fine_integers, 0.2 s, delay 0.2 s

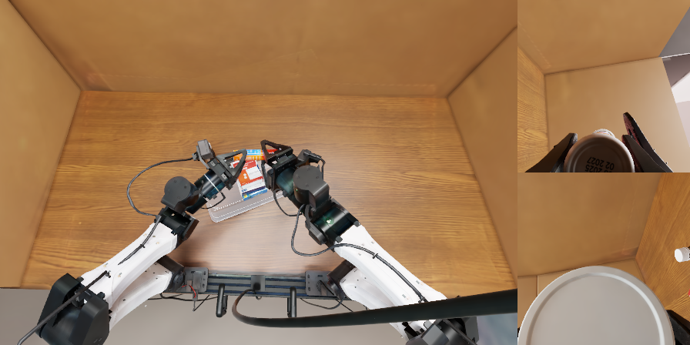R 299 -18 302, 79 58 -20, -23 -2 -97, 67. L 292 34 306, 68 -73 10, -16 -1 99, 28. Camera -8 -21 874, 41 3 -91, 3 -100 -2
29898,-1760,30216,-15589,9120,-5852,6667,29197,3412,30621,14343,4587,7084,2778

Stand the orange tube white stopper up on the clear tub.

29884,-1766,30119,-15605,9132,-5854,5258,29200,3410,30614,14324,4589,7084,2340
